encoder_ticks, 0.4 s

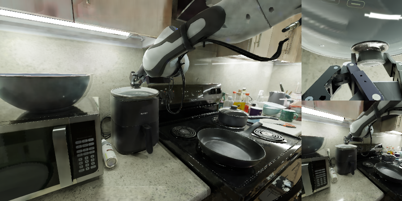R joints 23 26 -8 -91 5 168 -1, 823 232 357, 76 20 -62, -26 96 -1, 47. Camera 163 451 423, 88 -42 -22, -42 -91 3
2305,2341,1961,1010,2104,3964,2032,47

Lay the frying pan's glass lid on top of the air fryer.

2295,2380,1970,1057,2112,3953,2028,72
